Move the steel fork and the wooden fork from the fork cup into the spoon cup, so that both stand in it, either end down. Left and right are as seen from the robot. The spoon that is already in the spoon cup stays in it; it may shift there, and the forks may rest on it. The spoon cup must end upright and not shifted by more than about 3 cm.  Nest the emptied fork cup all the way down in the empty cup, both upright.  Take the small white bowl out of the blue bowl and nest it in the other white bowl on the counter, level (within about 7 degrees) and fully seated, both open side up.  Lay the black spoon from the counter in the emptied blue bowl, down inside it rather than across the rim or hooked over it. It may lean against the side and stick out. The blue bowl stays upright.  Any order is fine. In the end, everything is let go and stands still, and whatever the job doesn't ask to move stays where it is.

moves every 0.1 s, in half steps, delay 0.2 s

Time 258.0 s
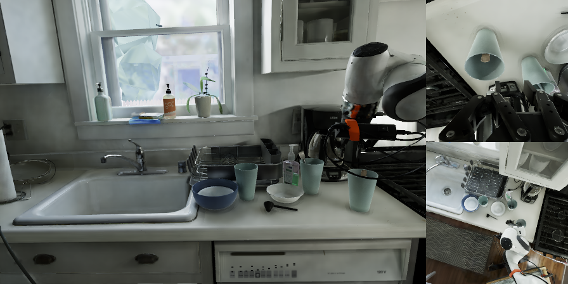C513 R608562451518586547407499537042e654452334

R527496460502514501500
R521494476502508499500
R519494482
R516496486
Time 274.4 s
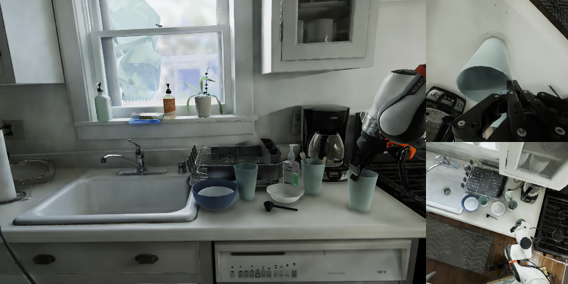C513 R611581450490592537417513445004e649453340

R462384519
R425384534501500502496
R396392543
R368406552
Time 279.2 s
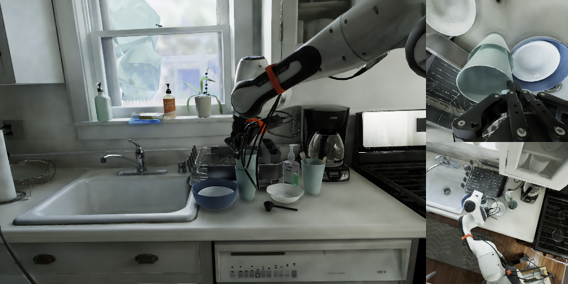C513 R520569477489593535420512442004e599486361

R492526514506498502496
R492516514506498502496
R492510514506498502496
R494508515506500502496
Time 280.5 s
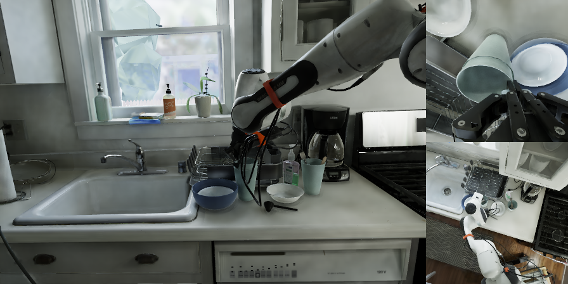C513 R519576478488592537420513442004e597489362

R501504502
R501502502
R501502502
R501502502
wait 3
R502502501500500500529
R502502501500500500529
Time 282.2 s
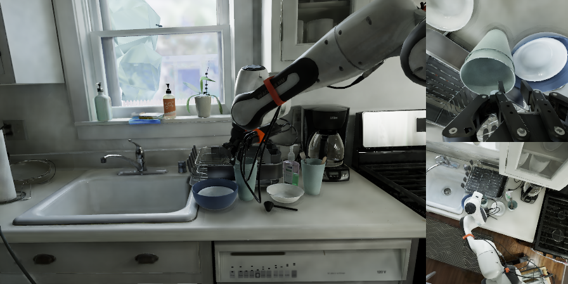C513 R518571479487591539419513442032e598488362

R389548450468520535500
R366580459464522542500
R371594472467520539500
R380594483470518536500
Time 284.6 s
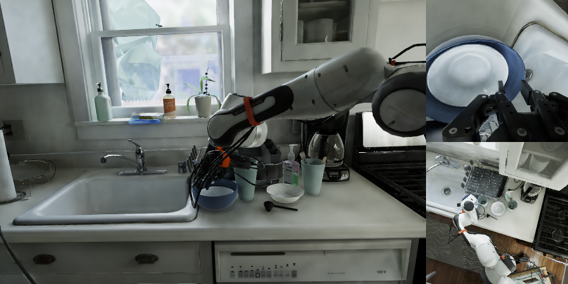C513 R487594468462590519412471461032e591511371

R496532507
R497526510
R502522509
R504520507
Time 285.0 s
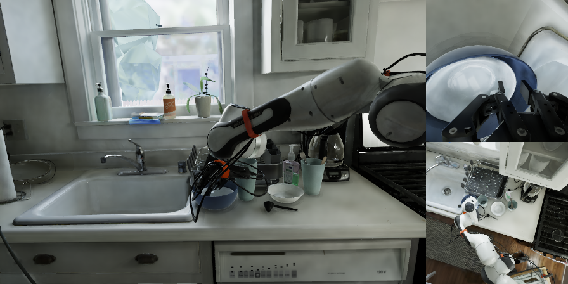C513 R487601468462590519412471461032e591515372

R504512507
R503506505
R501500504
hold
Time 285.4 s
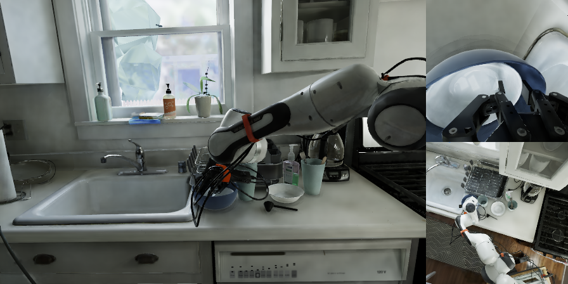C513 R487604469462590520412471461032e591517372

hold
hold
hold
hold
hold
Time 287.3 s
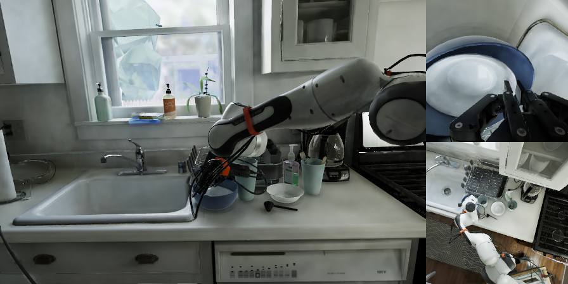C513 R486596470459589521413469460011e591514372

R524378494532486450492
R517372474537484446495
R513370458539486444500
R527374429534490455500
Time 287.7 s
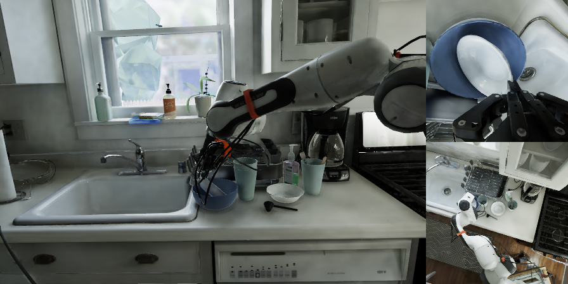C513 R489581471471592527414487451002e591507368

R545378408528494464500
R584392394523496469497
R621402385520498470497
R665420398521496468497
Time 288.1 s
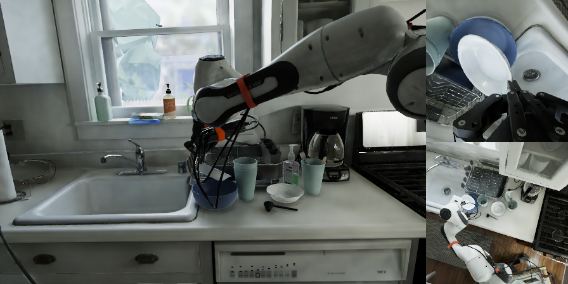C513 R489562459488590542420516443002e590494355

R692440414523494467498
R716468441526490463497
R726488460529486462497
R713518483526484463497
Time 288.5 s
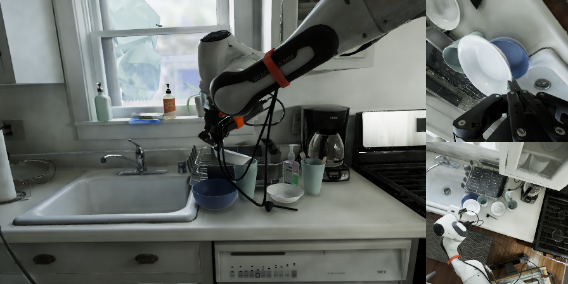C513 R506552449501585552426536443002e597477342

R696540500525484467498
R659572523519486476497
R627596546517488482497
R588618566514492487498
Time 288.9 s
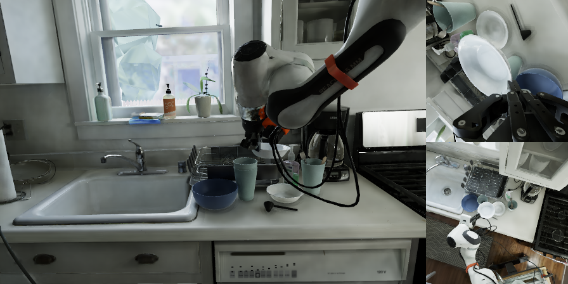C513 R539556450516574566442561446002e609465336

R556630585513494491498
R533624595512496493498
R518614598514496493498
R504584588514498495498
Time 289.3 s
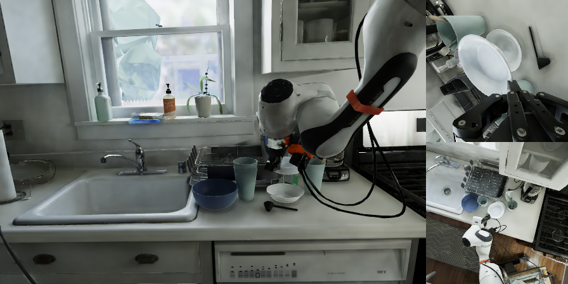C513 R551573457517572567448565445002e608467339

R492560578515498498498
R483526558513498499498
R479504542512498501498
R477488531510498503498
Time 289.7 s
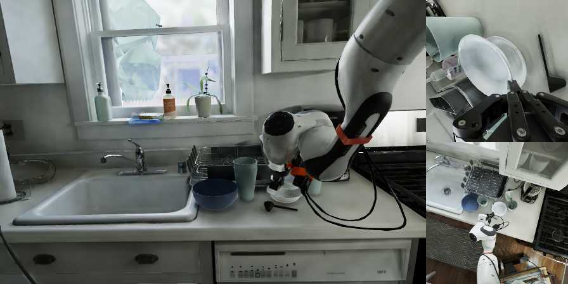C513 R556589466519570569450567445002e597477344

R481480526510498503498
R484480523508498502498
R486480523508498502498
R488482522508498502498
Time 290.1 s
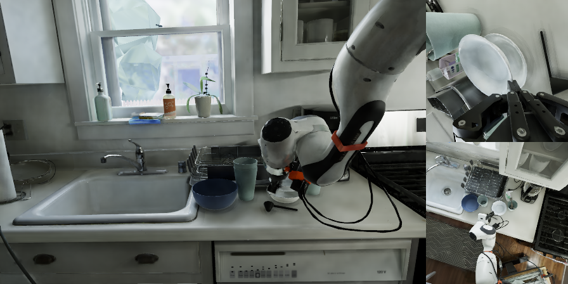C513 R555591468519569570450568446002e595480345

R491484520
R496490515
R499496512
R500500506
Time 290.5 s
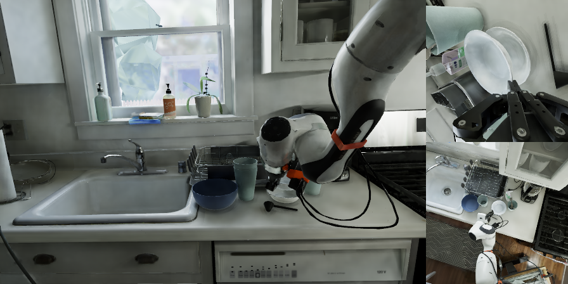C513 R553589470518567572450569448002e595480346

hold
hold
R499504498
hold
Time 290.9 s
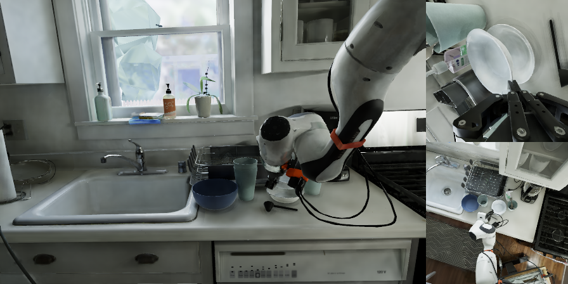C513 R553589471518567572450570448002e595480346

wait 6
R496518491502498499498
R493536486505494495498
R495546486508494494498
R499548489505496495498
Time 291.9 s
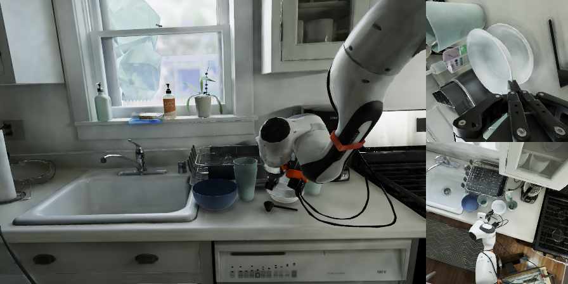C513 R553590471517566573451570448001e594481346

R504542493
R507532498
R508514502
R508504502
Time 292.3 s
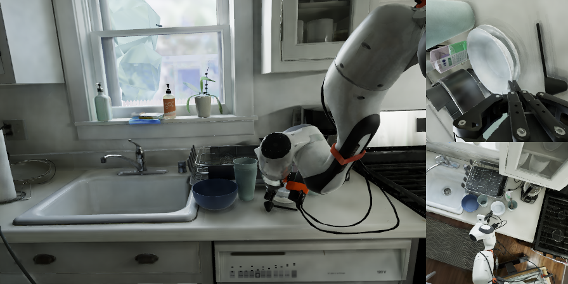C513 R551598469516565574454572448001e590486345

R506496500
R507496498
R507496496
R507496496
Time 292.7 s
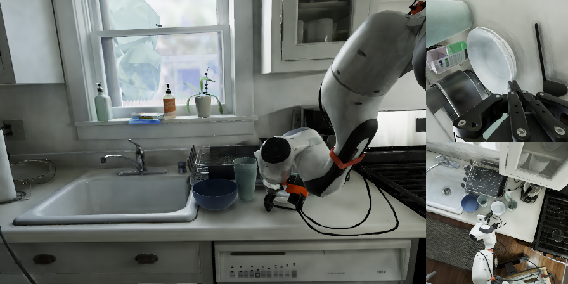C513 R551599470516564575454572448001e589487345

R507498496
R507498496
R508500494
R508500494
R508500494
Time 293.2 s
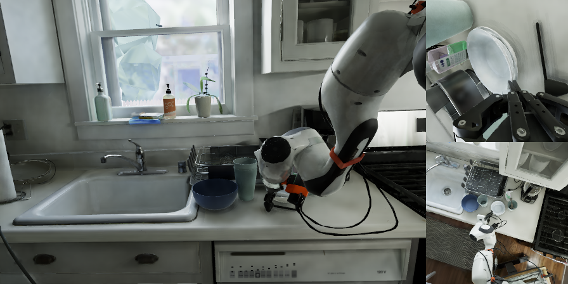C513 R551599470516564575454572449001e589487345

R507500496
R507500498
R505498497
R502498499
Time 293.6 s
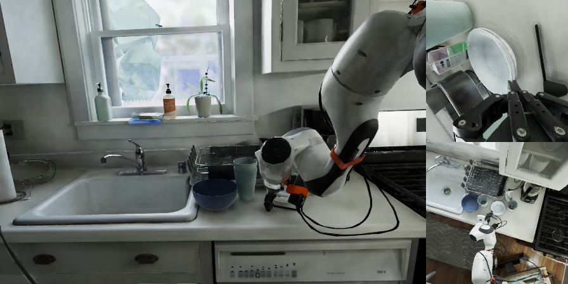C513 R552599469516564575454572449001e589487345

R502498499
hold
hold
R501498498500500500514
R501498496500500500514
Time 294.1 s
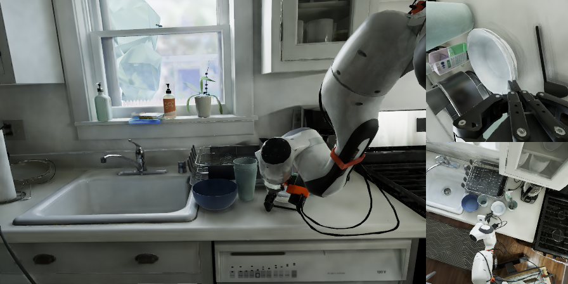C513 R552599469517564575454573449001e589487345

R499498496500500500513
R499498496
R499494489
R500500500
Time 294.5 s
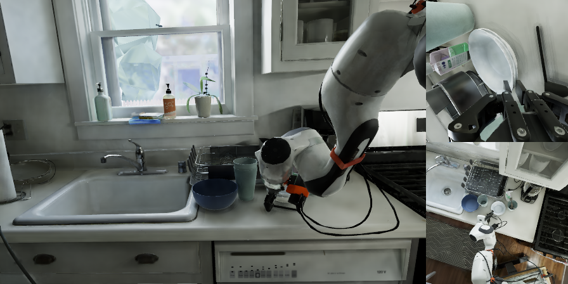C513 R552599469517563575454573449016e589487345

R500500500
hold
hold
hold
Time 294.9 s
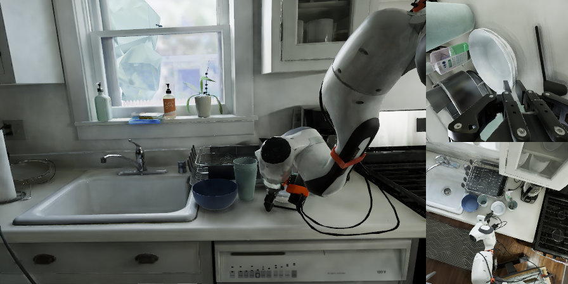C513 R552598469517563575454573449016e589486344

R499498496
R497492489
R496488484
R495484478
R497486481
R499490487
R502494492
R503498497
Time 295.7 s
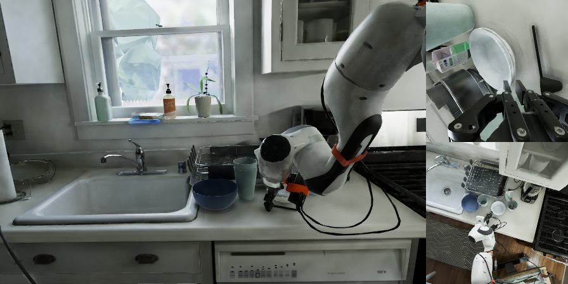C513 R551596467517564575454573449016e590485343

hold
hold
hold
hold
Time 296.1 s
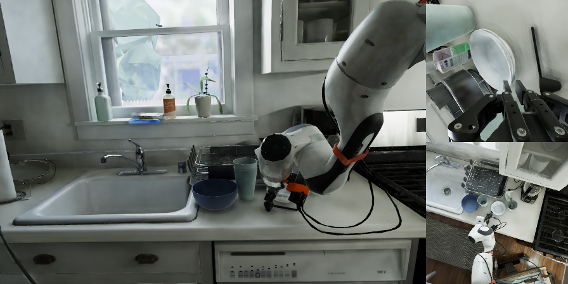C513 R552596466517564575454573449016e590484343

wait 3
R512504495500500500484
R523508492500500500484
R531512485500500500486
R534514482
R526518486
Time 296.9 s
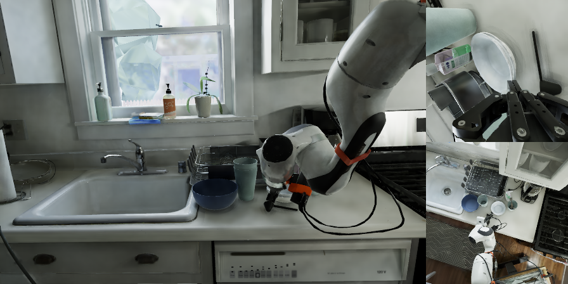C513 R554596466518563576454573450001e590484342

R520518493
R511518505
R503518511
R496516514
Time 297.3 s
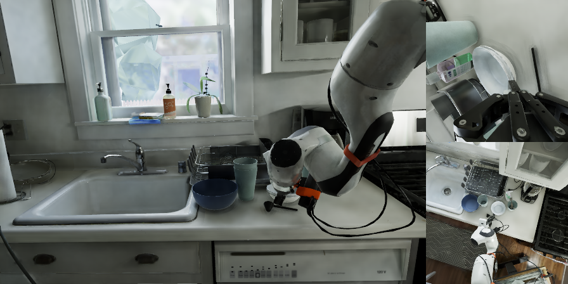C513 R559598464519563576454574450000e590484340

R493516513
R493516513
R493516513
R493516513
R493514513
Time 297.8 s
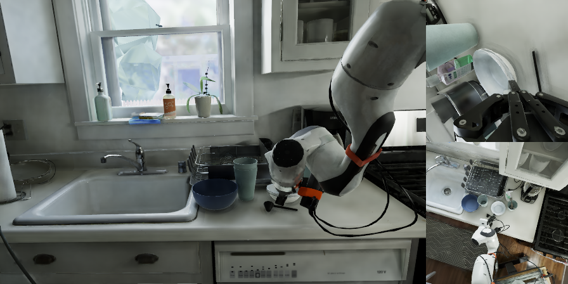C513 R560598464519563575454573450000e590484341

R493508513
R491502510
R492498508
R495498505
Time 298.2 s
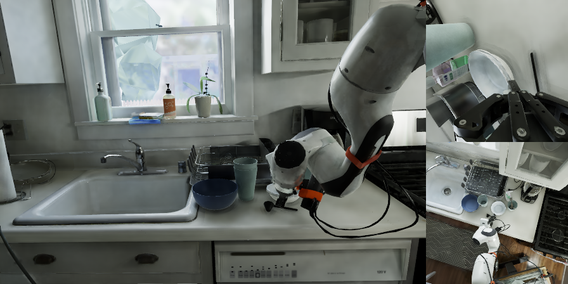C513 R560600464518564575454572449000e589485341

R497498503
hold
hold
hold
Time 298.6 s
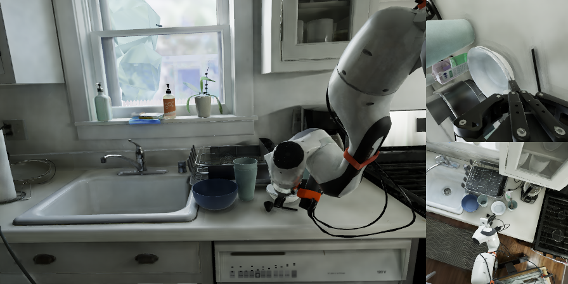C513 R559600465517563575454573449000e589486342

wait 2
R498476485498500499520
R495454472498498501520
R491442463489492503518
R493436455478486505508
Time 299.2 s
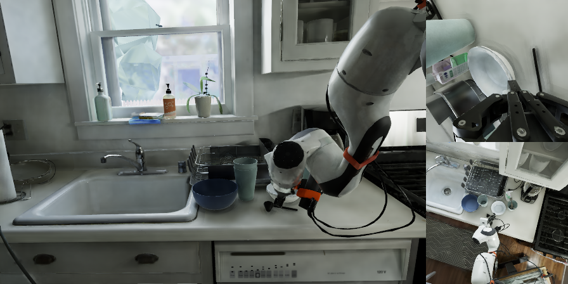C513 R558600466517563576454573449007e589485342

R499452450461476508500
R501472449445468514500
R502488451437464519500
R502484459450468516500
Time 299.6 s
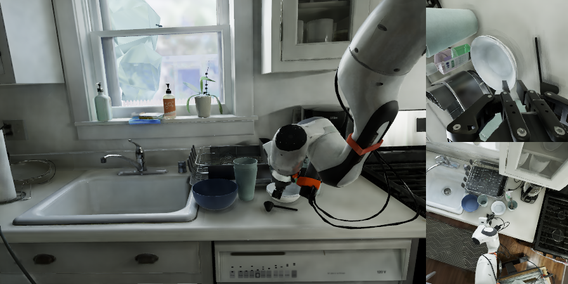C513 R555593463510570571456567440019e596478344

R498482460455468515500
R493484455463472513500
R486492451460470512500
R490494452458468512500
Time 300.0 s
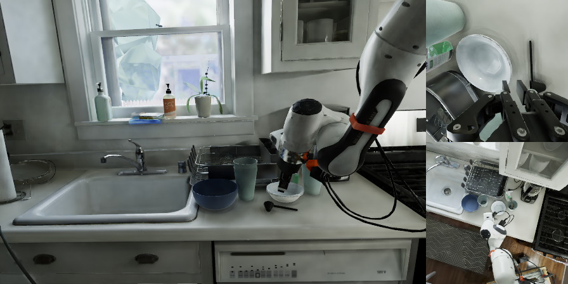C513 R556592463495585552461546420019e613471356

R494496453461470508500
R496494460465472507500
R495494465476480504500
R490496466485486500500
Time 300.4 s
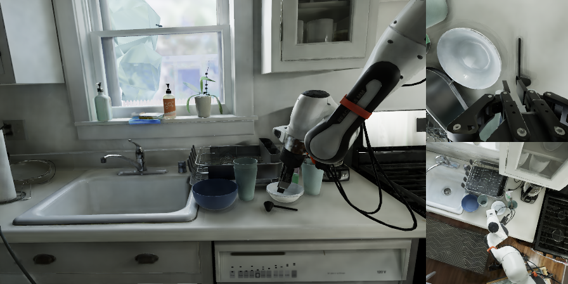C513 R555592460482592534470528409019e624469363

R488498468490490499500
R488500466492492498500
R492500469492494498500
R495502472492496498500
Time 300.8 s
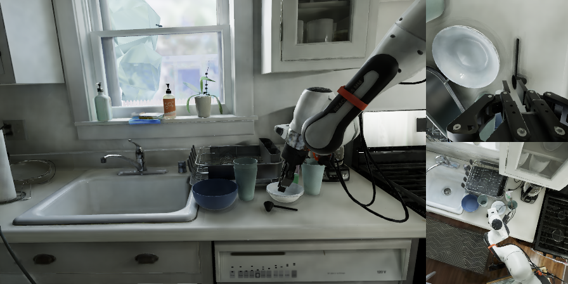C513 R554591459479593529474523406019e628469365

R498500477494496498500
R500496484
R503496490
R503496495
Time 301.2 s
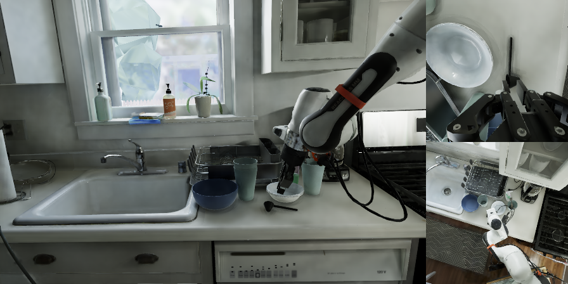C513 R553592456479594525476520405019e628468365

R505500495
R505502497
R503502497
hold
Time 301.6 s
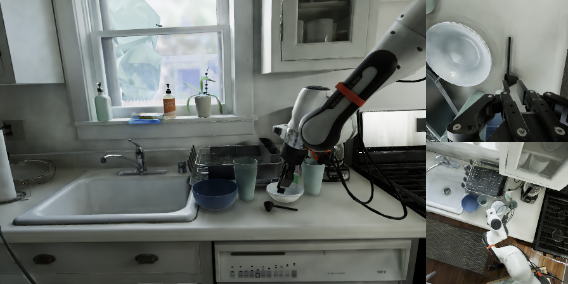C513 R553591456479595525477520405019e628468364

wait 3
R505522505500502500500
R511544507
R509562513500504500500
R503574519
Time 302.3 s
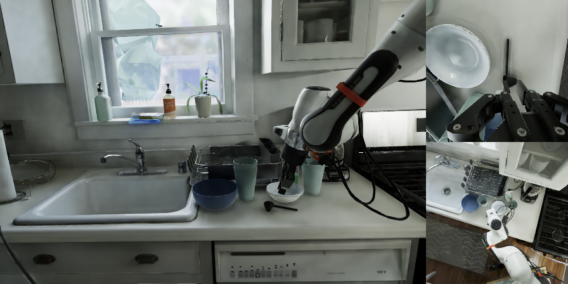C513 R554592455479595524477519405019e628468364

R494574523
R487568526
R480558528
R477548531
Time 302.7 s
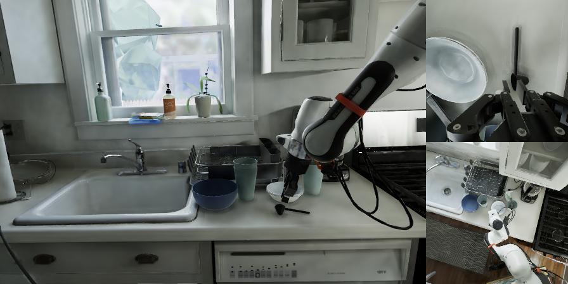C513 R557600455480595523475518405019e627471367

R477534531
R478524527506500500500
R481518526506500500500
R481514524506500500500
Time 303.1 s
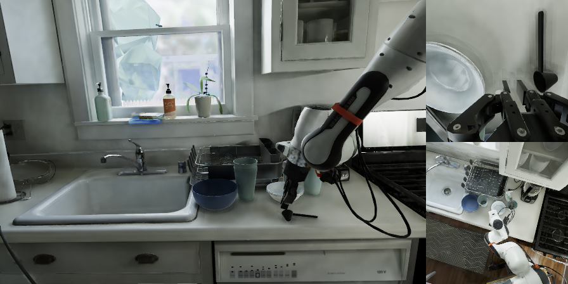C513 R556606456479595523475517405019e625474370

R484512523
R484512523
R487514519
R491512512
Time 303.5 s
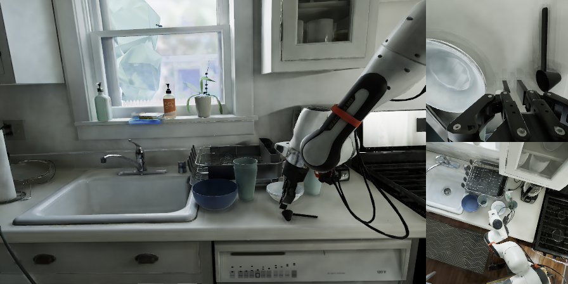C513 R555606457479595524475518405019e624475371

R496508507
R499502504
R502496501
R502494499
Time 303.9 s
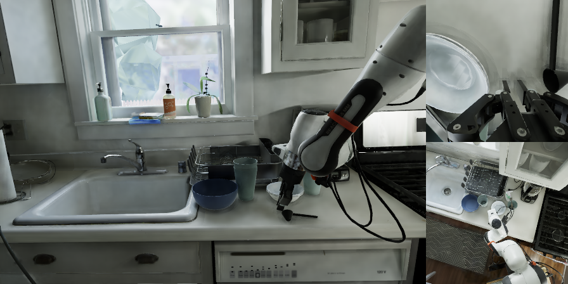C513 R554608459480595525475520405019e623477372

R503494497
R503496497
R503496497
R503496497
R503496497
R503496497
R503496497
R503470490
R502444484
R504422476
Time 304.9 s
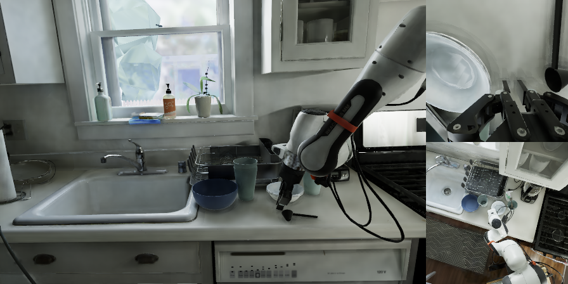C513 R554608459479594526475520405019e623476372

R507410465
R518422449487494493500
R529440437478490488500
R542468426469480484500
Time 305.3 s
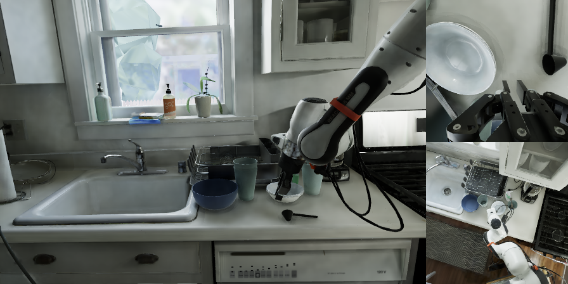C513 R553597459479594527475522406019e625472368

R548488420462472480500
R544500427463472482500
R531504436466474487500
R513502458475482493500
